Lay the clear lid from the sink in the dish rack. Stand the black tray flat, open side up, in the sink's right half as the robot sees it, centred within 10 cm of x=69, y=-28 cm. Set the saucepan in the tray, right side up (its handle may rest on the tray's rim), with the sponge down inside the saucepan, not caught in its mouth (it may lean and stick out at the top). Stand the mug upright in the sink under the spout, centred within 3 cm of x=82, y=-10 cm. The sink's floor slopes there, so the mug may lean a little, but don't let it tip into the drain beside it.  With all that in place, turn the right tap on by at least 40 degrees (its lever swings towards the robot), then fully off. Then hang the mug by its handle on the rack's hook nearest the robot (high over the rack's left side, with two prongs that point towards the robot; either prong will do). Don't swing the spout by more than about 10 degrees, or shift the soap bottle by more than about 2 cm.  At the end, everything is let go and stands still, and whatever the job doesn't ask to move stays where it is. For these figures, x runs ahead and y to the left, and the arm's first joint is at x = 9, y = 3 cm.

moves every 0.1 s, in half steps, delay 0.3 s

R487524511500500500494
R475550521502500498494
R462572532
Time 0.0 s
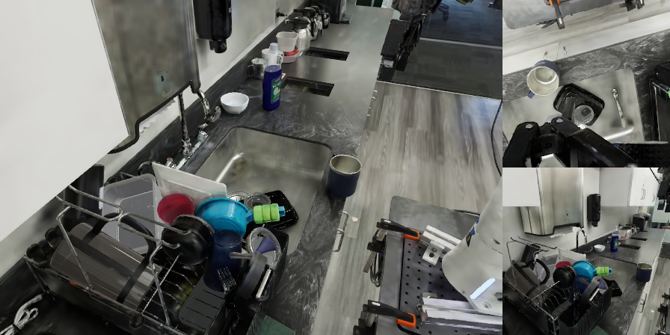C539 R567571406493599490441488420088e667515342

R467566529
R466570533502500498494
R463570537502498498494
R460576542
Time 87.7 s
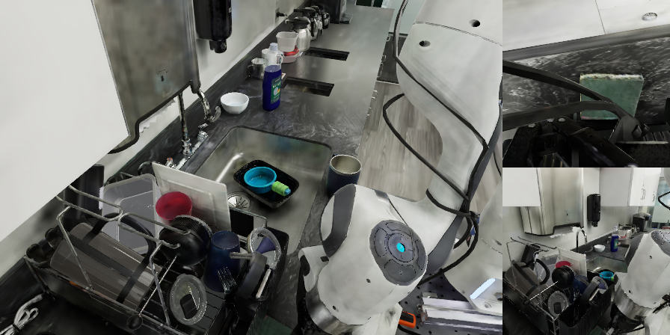C539 R517662322474595516448500415085e588512363

hold
hold
hold
hold
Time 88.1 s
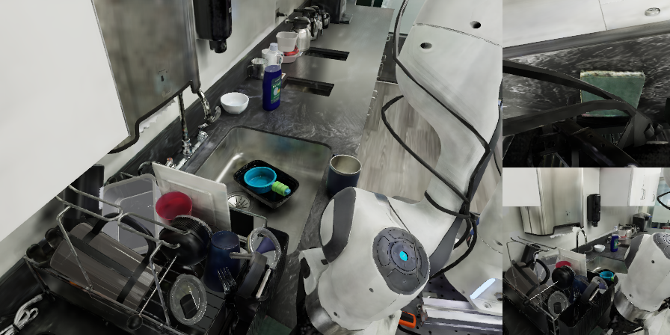C539 R516662322473595518447501415085e587512362

hold
R493522503
R487540505
R482552506
R487546501
R488542497
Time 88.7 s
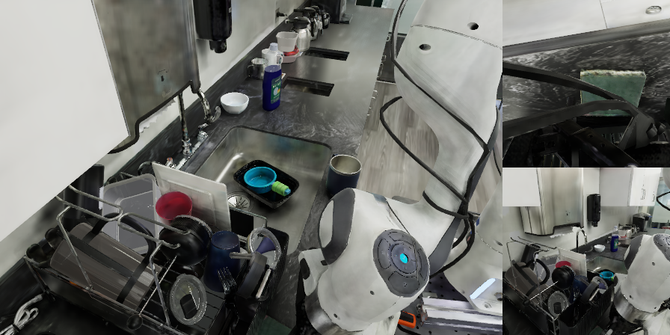C539 R516663323472594519447501415085e586513362

R488536497
R488530497
R491524496498502500500
R493522496
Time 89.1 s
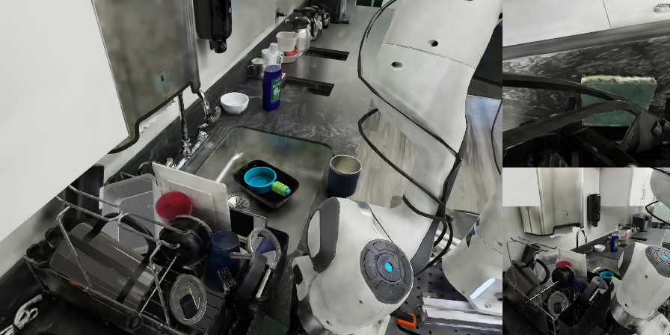C539 R514670324473594519447501415085e579517365

R494520499
R494518499
R494518499
R496516499
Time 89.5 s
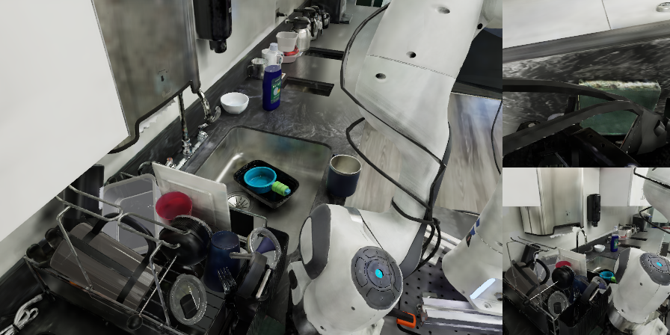C539 R512673324473595518446501416085e576520366

R497512497
R498506498
hold
hold
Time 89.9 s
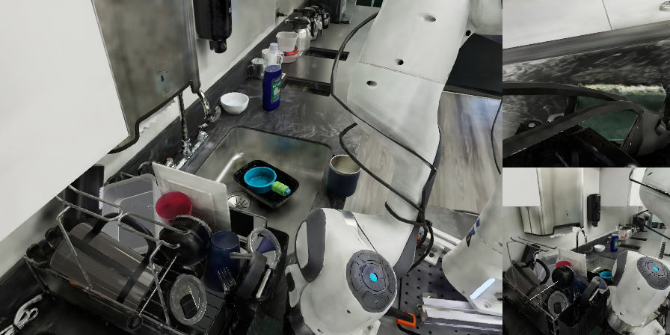C539 R512676325473595518446501416085e574522366

hold
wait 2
R500498498500500500460
R500498498500500500460
R500498500500500500460
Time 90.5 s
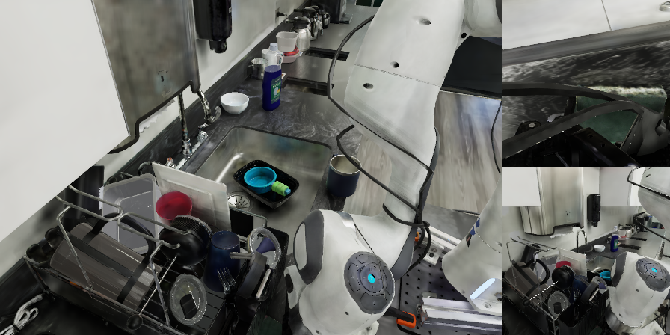C539 R511676325473595518446501416085e573522366

R502498500500500500460
R502500500500500500460
R502500500500500500460
R502500500500500500460
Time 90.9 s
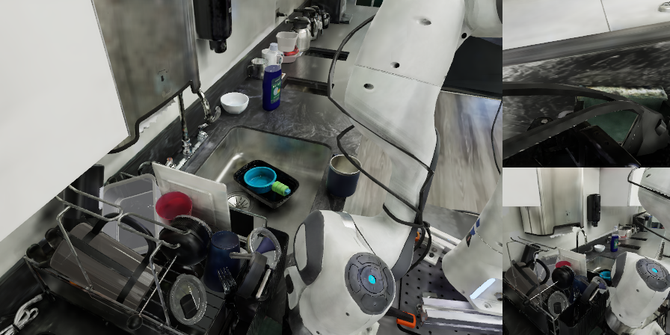C539 R511676324473595518446501416072e573522366

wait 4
R528486492494500490490
R555474484488500481490
R581464477481500473490
R593452498482492469490
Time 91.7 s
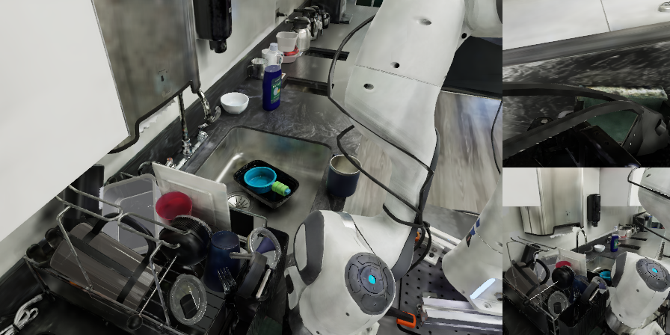C539 R512676324473595518446501416072e574522366

R593444525485484468490
R575446539489484475490
R557450558494480482490
R544458567497478487490
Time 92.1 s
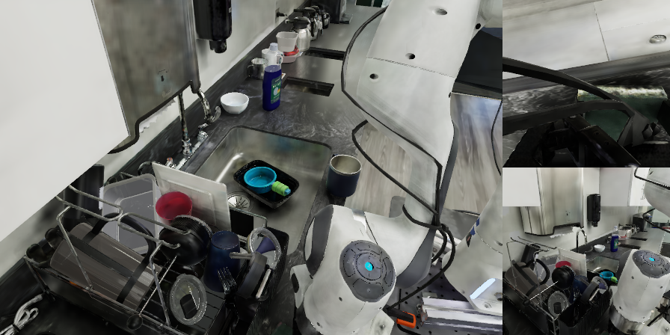C539 R522672321488599510447503415072e578518368

R539460574499476487490
R534462577499474487490
R533462581501474488490
R533464583503474488490
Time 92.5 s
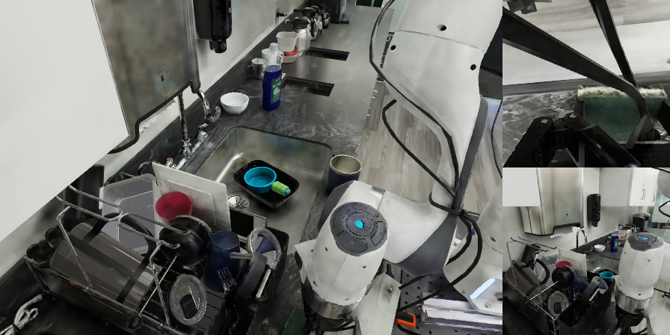C539 R529667329497600508455506411072e588512371

R534466586505474487490
R534466587507472487490
R531468589507472487490
R528472594509472488490
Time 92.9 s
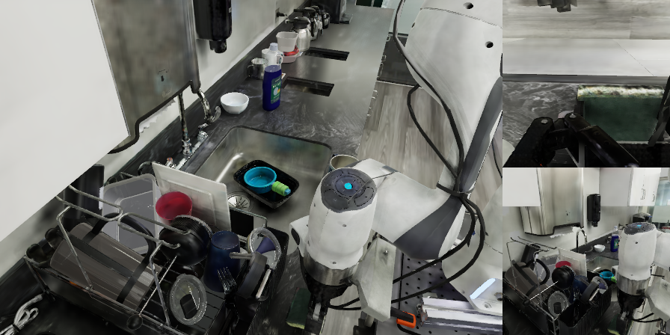C539 R533662339503600506466506406072e597508370

R529478599511472488490e544492524
R528478594507472485490e535500571
R516474594499470485490
R507468586493470484490
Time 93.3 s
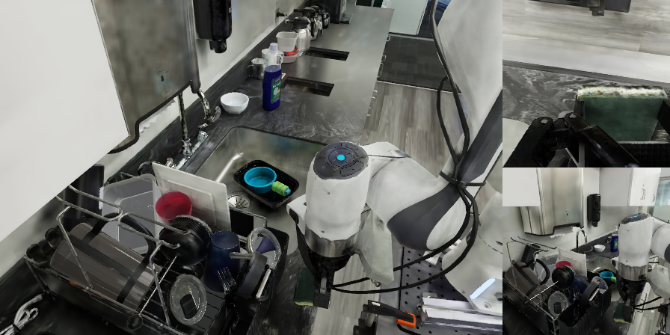C539 R537658350509599511478512403072e606505367

R500462584491468484490
R491466557492476490490
R485468560494474490490
R484470570498470491490
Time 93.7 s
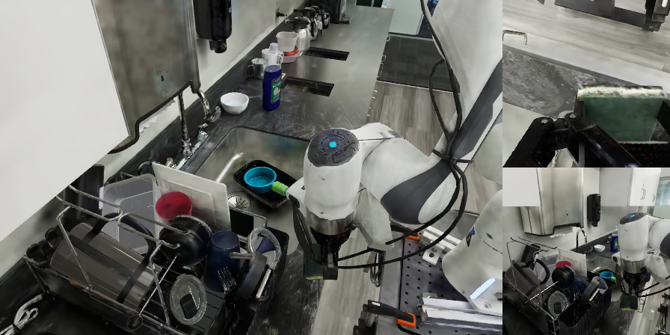C539 R542657364516598516490517402072e609505373

R483470586500466490490
R482476572499474494490
R479478575497474493490
R476480581498470491490
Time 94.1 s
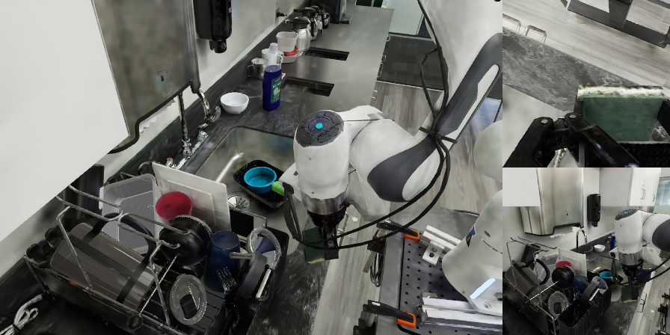C539 R542654373520597517503517401072e611506380

R473480594500468490490
R475482576500474492490
R470482577502472492490e489506514
R467482583504468491490
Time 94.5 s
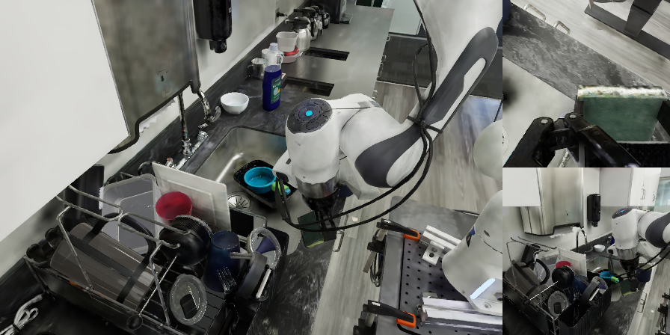C539 R541652386522595520518517403072e612506382

R463484592505466489490
R467486575502472492490
R467488573500472492490
R468490577498470489490
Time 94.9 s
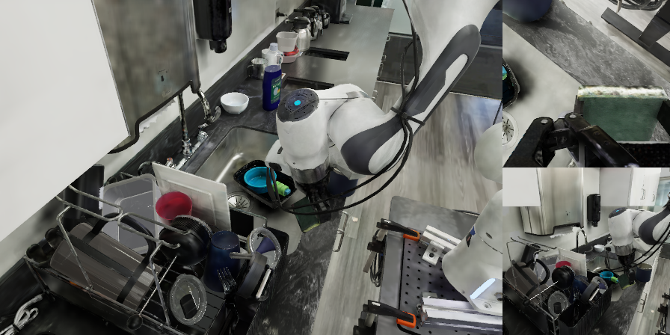C539 R538651399523594526531518407072e610507384

R466490587499468487490
R468492569496474489490
R468494571496474491490
R467496575496472489490
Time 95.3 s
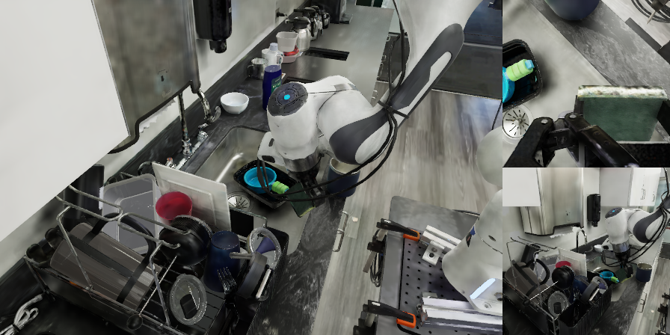C539 R535649411524591533544520412072e608509388

R466496587499468487490
R470496569496474489490e489524541
R468498571496474489490e489526541
R466498578498472489490
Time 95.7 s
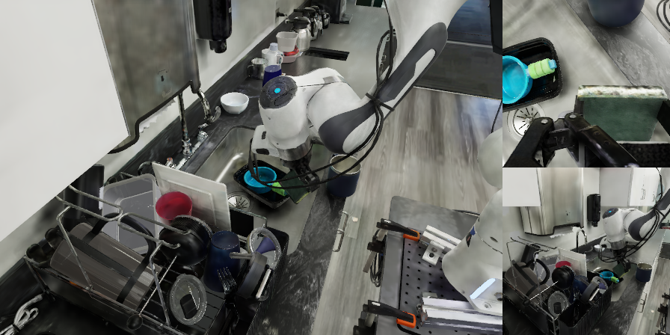C539 R533649421524590536553519418072e608512394

R464498588499468487490
R470500571498474489490
R469508573496474489490
R468514577497472487490
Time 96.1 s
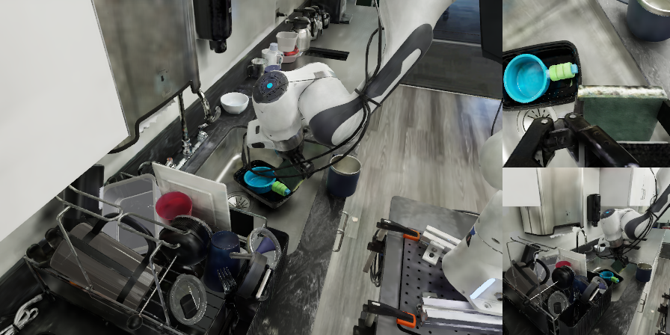C539 R530648433524588541564517425072e606515398

R464518586499468487490
R471516565496476489490
R469524567496476489490
R466530570496476489490
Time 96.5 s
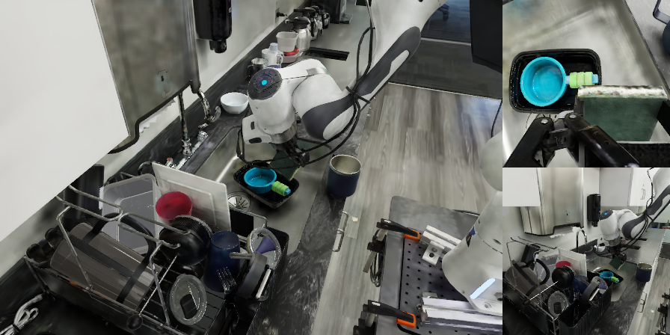C539 R526648444523586546574515434072e605518403

R461536582499472487490e472550545
R470530561498480491490e478540536
R468538562498480491490
R463544564498478491490
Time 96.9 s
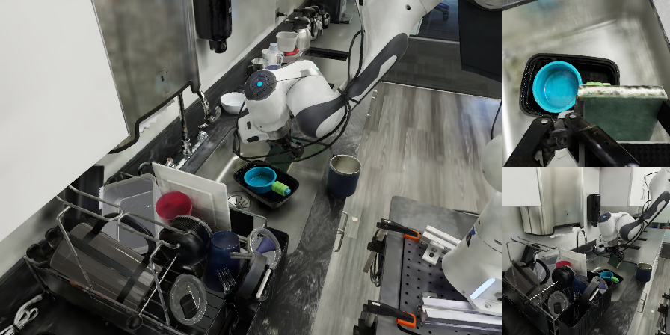C539 R523651456521584550583512445072e602524409

R459552575498474491490
R466546560495480493490
R464554560495480493490
R461560563495478493490
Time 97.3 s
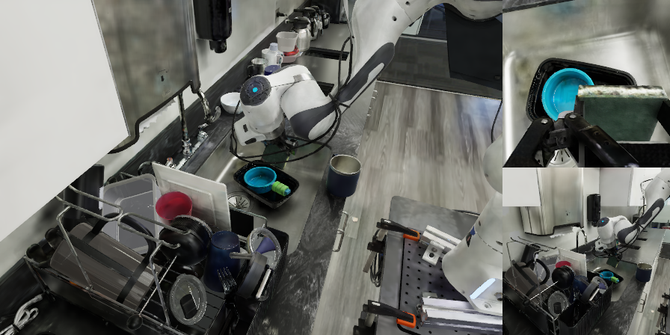C539 R520655464520582553587510452072e599528413

R458564567496476491490
R463560557495480493490
R464558551495480495490
R465550546495482497490
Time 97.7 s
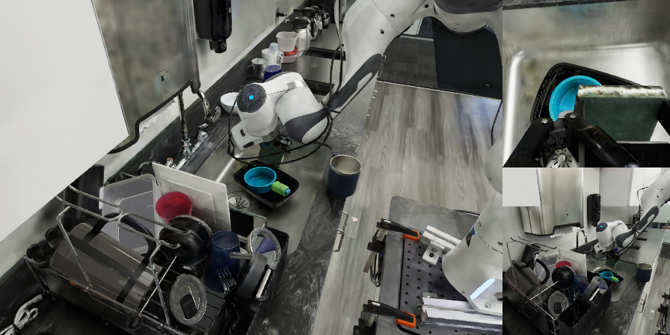C539 R517662473519581556592506460072e596535418

R468544542495484497490
R471538539495486497490
R474534533496486499490e483532511
R477530528496488499490e486528507
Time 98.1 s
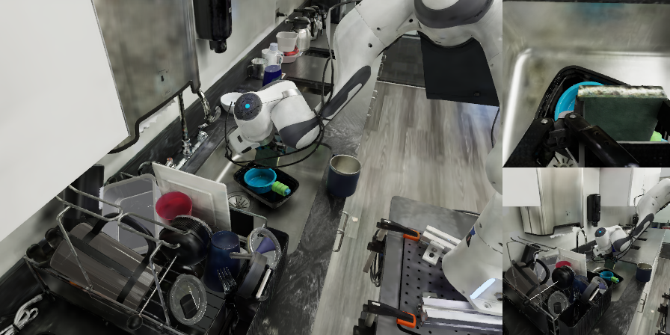C539 R514669480518580558595503468072e593543422

R480526524496488499490
R481522522496490499490
R481522520496490499490
R483524521496490499490
